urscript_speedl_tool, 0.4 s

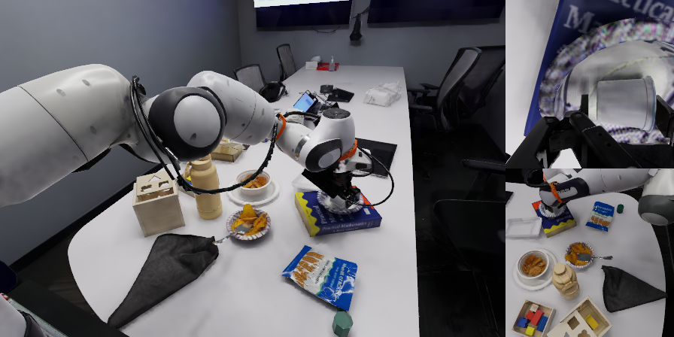R 273 548 672, 20 97 16, -47 -5 88, 62. Camera 620, -3 52 86, 100 6 0

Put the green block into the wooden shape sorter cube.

speedl(in_tool([-0.015, 0.001, -0.069, 0.00, 0.00, 0.00]), a=5)
rq_move(74)
